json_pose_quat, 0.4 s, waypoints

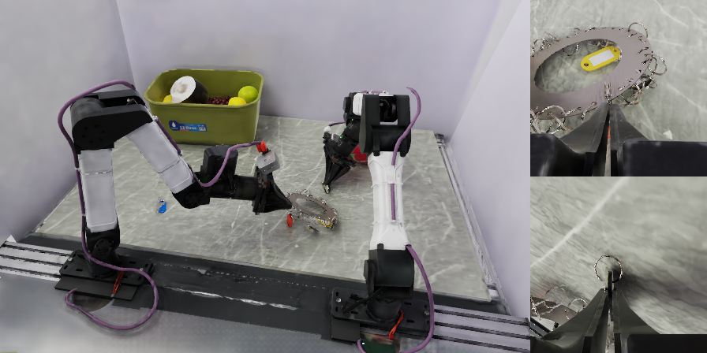R 403 -179 22, -17 46 -87, 26 -83 -49, 4. L 208 -81 94, 28 -94 -20, -96 -29 1, 2. Camera -452 -143 705, 77 14 -62, 17 -98 0
{"right": {"position": [0.403, -0.179, 0.022], "rotation": [0.248, -0.956, -0.150, 0.051], "gripper": 0.004}, "left": {"position": [0.208, -0.081, 0.094], "rotation": [0.380, 0.625, -0.460, 0.503], "gripper": 0.002}}

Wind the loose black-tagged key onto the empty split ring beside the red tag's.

{"right": {"position": [0.403, -0.179, 0.026], "rotation": [0.250, -0.955, -0.148, 0.048], "gripper": 0.000}, "left": {"rotation": [0.381, 0.625, -0.460, 0.504], "gripper": 0.000}}
